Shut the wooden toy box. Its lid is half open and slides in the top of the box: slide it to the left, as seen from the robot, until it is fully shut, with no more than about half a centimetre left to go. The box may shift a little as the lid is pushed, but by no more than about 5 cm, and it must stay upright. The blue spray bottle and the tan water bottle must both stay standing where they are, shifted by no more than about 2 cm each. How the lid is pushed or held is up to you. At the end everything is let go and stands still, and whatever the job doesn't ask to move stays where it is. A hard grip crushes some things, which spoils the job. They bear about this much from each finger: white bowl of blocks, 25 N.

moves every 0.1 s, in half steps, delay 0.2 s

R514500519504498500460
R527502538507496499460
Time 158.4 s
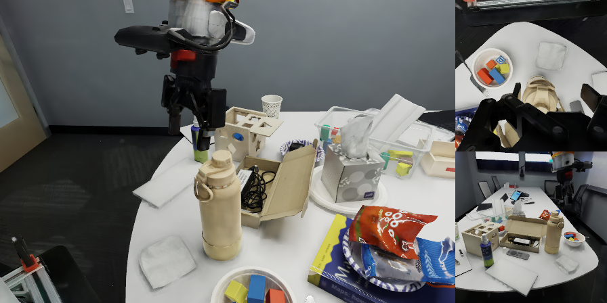C532 R478560353484597480435505576088e410460283

R543504560511492500460
R554504576513490501460
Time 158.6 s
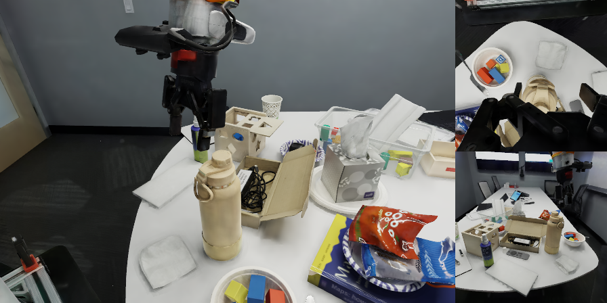C532 R478561354484597481435505576080e411460283

R562504588514490502460
R546504570511492505460
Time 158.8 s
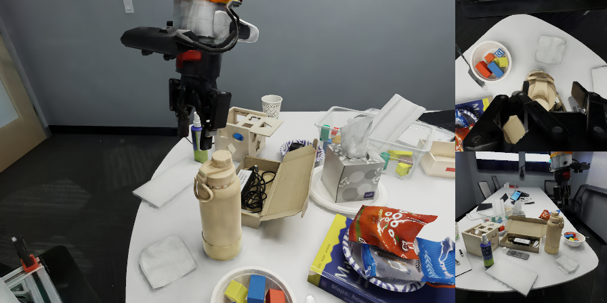C532 R481561357486598483434504575062e412459285

R547504573513492506460
R550504576513492506462
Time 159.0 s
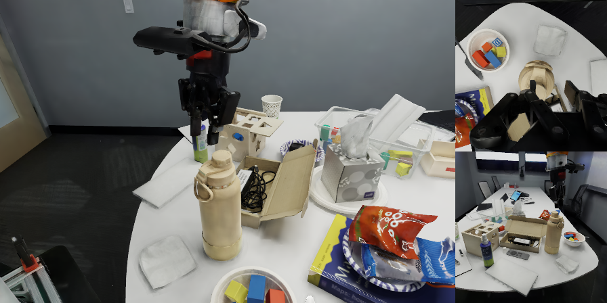C532 R485562362488598485432503573044e415459288

R556504586515492505471
R549504574514494504480
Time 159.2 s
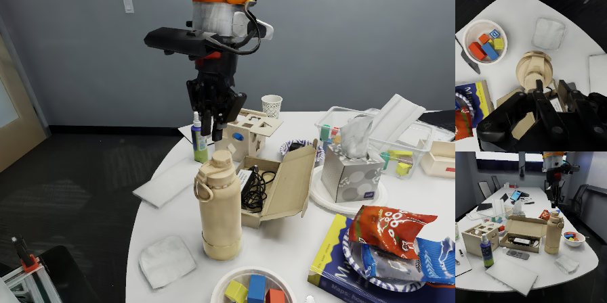C532 R489562366488598487431501572025e419459291

R550506576514492504489
R552508582514492504500
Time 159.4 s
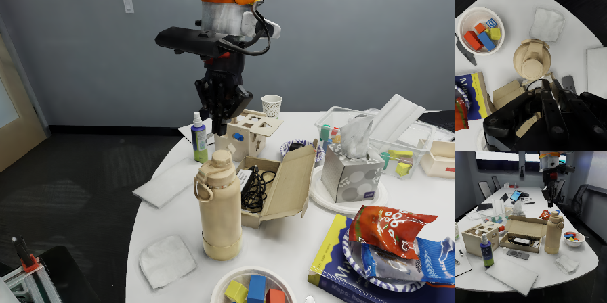C532 R492563371488599490429499571007e422459294

R557508588514492504500
R550506576512494503500
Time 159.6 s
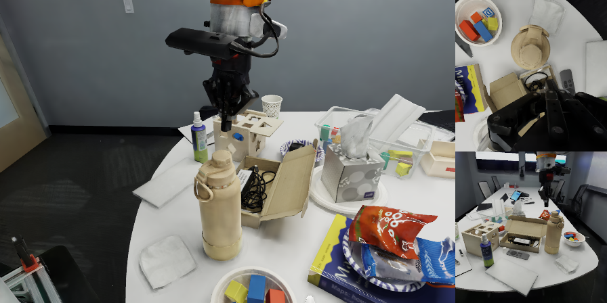C532 R496564376489599493428497569000e425460297

R551510577512492503500
R554512581514492504500
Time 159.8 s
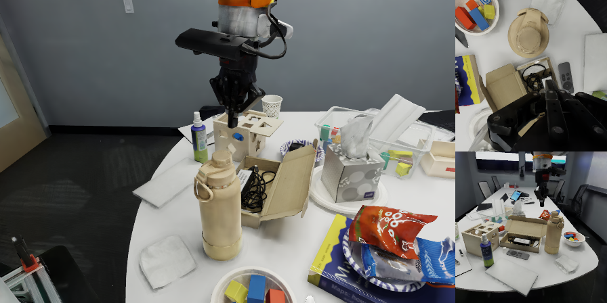C532 R499564381489599495427495568000e428460301

R560512587514492504500
R552510575511494505500
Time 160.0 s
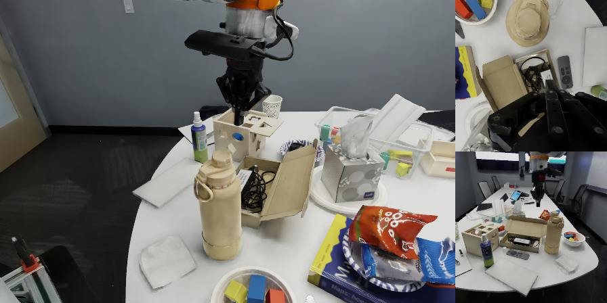C532 R503565386489599498426494567000e432462304

R553512578512494503500
R556514581512492503500
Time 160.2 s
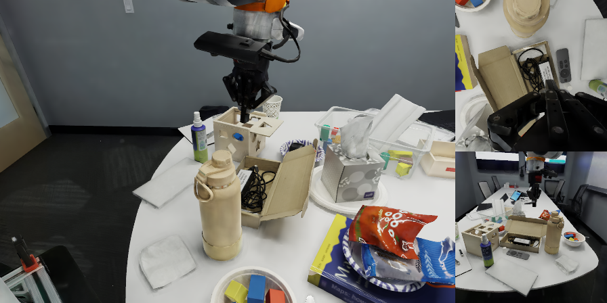C532 R506566391489599500425492565000e435463307

R562516588514492504500
R552514575512492503500
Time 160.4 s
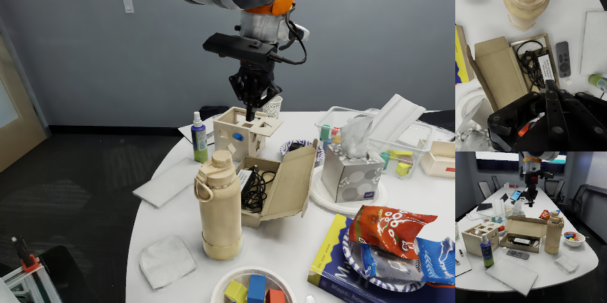C532 R510568395489599502424490564000e438464311

R555516579512494503500
R556518581512494503500
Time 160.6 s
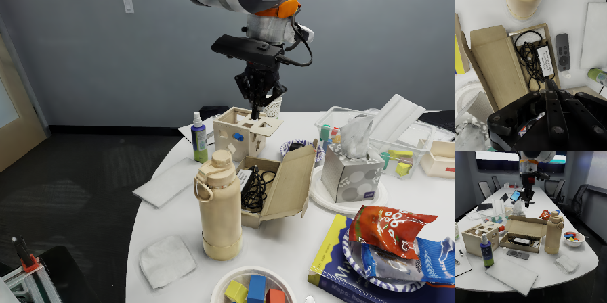C532 R513569401489599504423489563000e442466314

R562520588513492501500
R554516576510494502500
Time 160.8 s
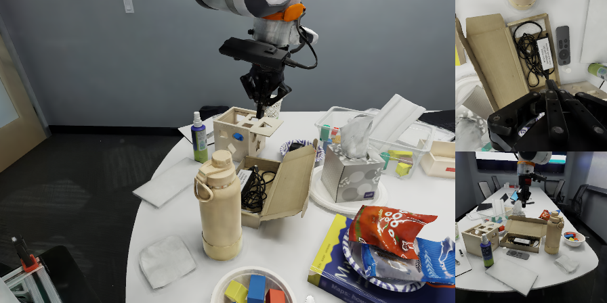C532 R517571405489599506422488561000e445469318

R555520579510494502500
R555522583512494503500
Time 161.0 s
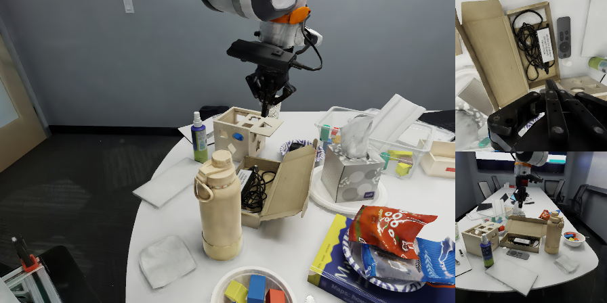C532 R520572410489599508421487560000e448471321

R559524589512492503500
R551520577510494502500
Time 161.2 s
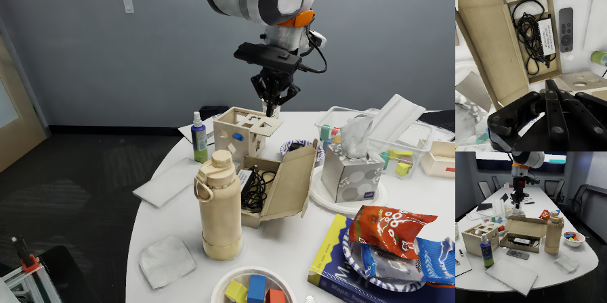C532 R524574414490599510421486559000e451475324

R552524580510494502500
R553526582512494503500
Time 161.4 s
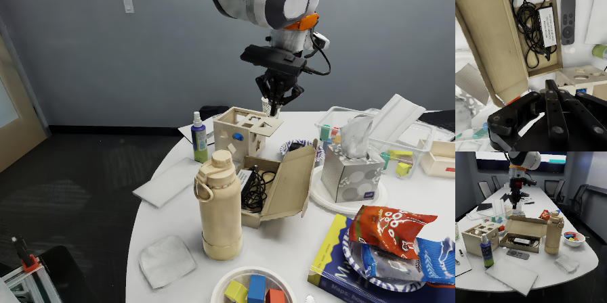C532 R527576419490599511420485558000e454478327

R557528588512494503500
R550524574511494505500
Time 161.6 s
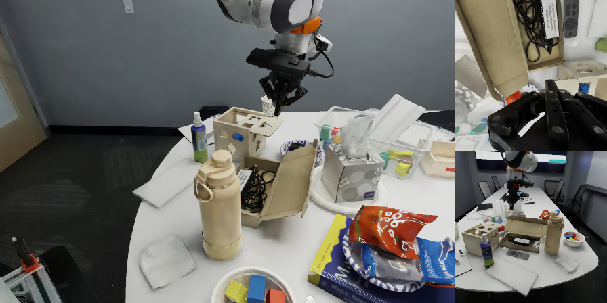C532 R531578424490599513419485557000e457482331

R549528572509494504500
R544526565508494506500
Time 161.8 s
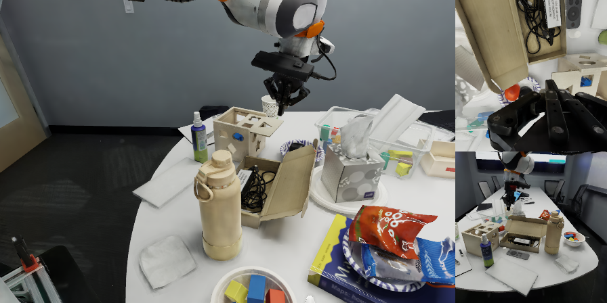C532 R534581429491599515418484556000e460487334

R541524561508494506500
R537520555508494506500
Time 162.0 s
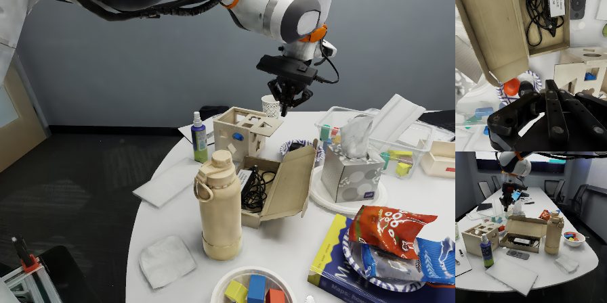C532 R538583433491598516418484555000e463492337

R531516549506496507500
R522508536506496507500
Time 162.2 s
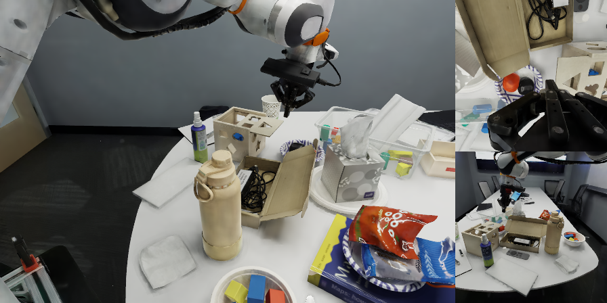C532 R540586437491598517418483554000e466496339

R518504530506496507500
R515502526505496504500
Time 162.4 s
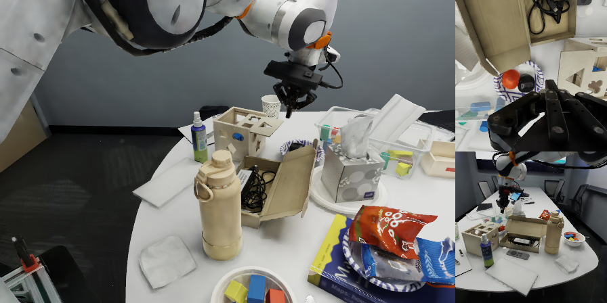C532 R542588439491598518417483553000e468501341

R513502525505496504500
R511502525505496504500
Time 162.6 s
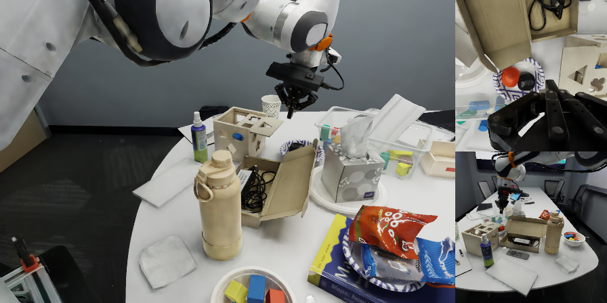C532 R544589441491598518417482553000e469504342

R510504522504496506500
R510506522504496506500
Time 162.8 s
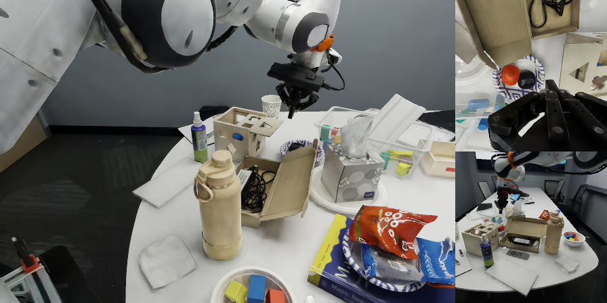C532 R545589442491598519417482553000e469506343

R509504519505496504500
R506500516505496504500
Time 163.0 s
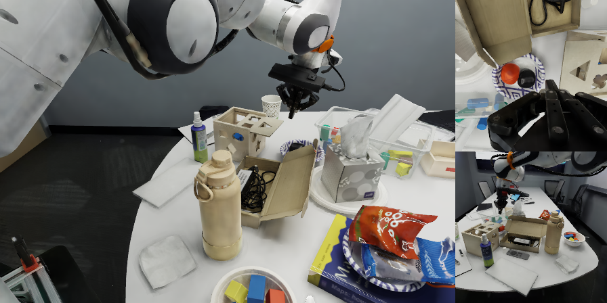C532 R545590443490598519417482553000e470508344

R502496510505498504500
R501492507502498505500
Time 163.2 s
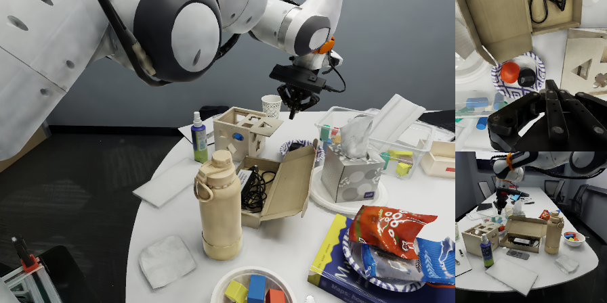C532 R546591444490598519417482553000e471510344

R499490506502498505500
R499492506502498505500
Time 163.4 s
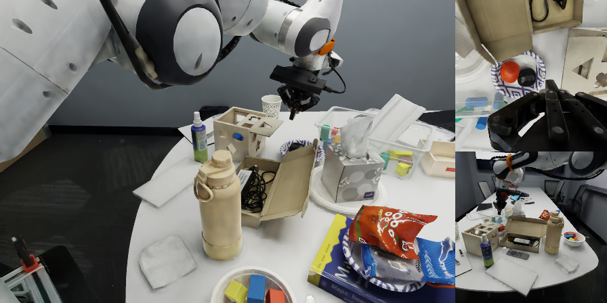C532 R546591445490598519417482552000e471511345

R499494506
hold
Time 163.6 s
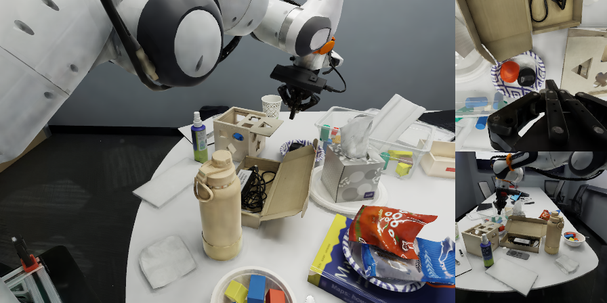C532 R546591445490598519417481552000e471512345

hold
hold
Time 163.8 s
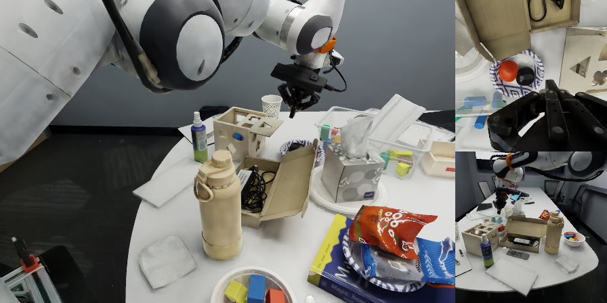C532 R546590445489597520417480552000e472513345

hold
hold
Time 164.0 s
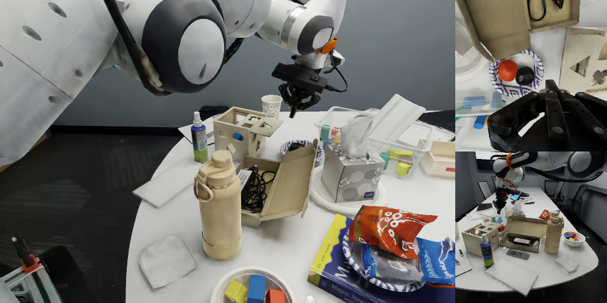C532 R546590446488597520417479552000e472514345

hold
hold
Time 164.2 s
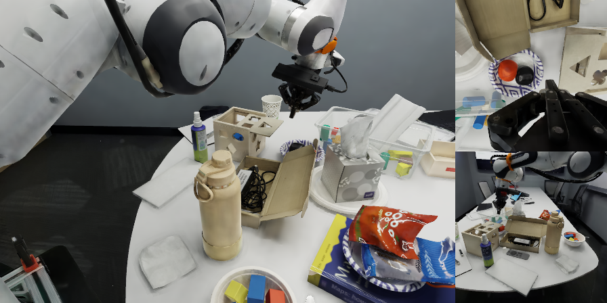C532 R546590446488597520417479551000e472514345

hold
R497514497
R495528496
R492554494
R489576495
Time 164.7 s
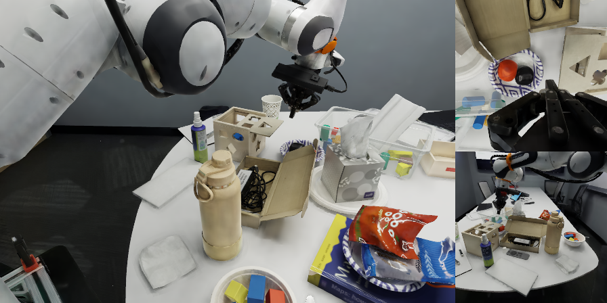C532 R546591446488597520417479551000e472514345

R484582502
R480580506
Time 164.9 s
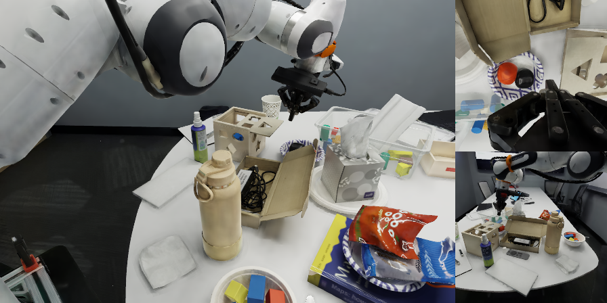C532 R545594445487597519417479551000e472515345

R472558514
R465538520
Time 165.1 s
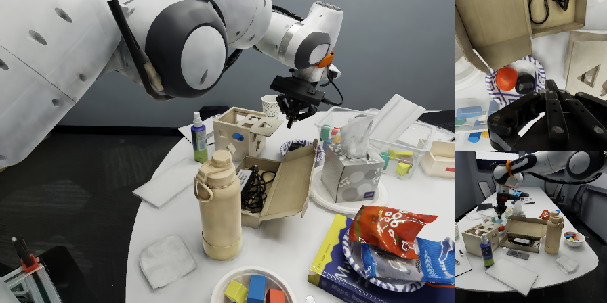C532 R544600445487597519417478551000e472516345

R461518524
R461506524
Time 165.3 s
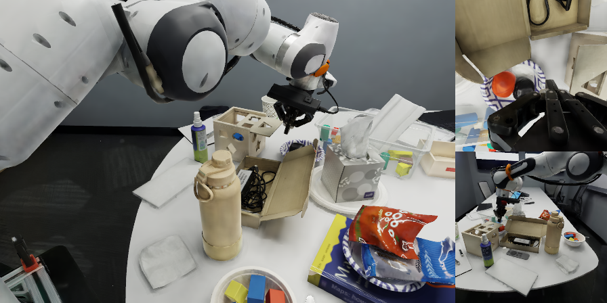C532 R542605446486597519417478551000e472516346

R456500525
R453496523
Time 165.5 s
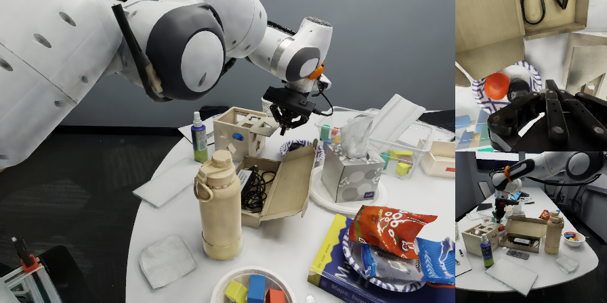C532 R540607448486597520416478550000e471516347

R448496523
R447494522499506497500
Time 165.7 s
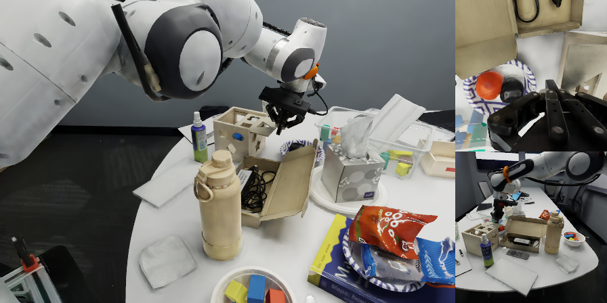C532 R537607451486597520416478549000e470516348

R457492514499506497500
R463492510499506497500
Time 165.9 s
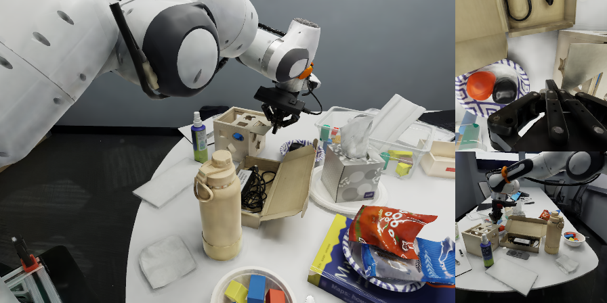C532 R534608453486597520416478549000e469516349

R469492506499506497500
R470492504499506497500
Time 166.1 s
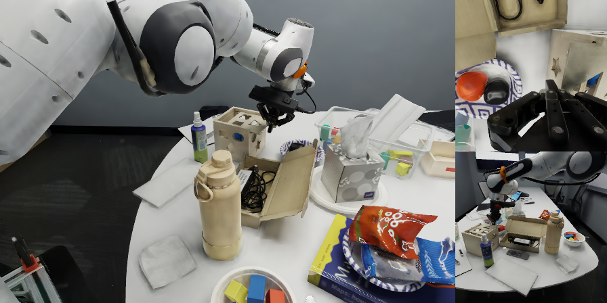C532 R531608455486597520416478549000e468515350

R472492503499506497500
R478492501499506497500
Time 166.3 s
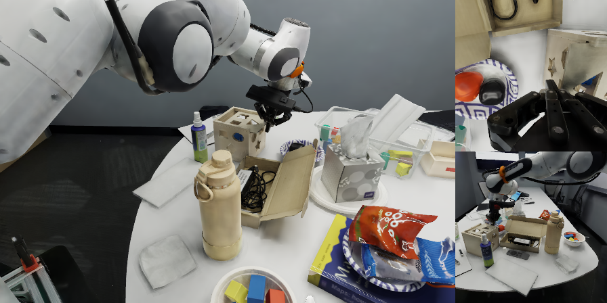C532 R529608456486597520416478549000e467515350

R478492501497506497500
R478494501497506497500
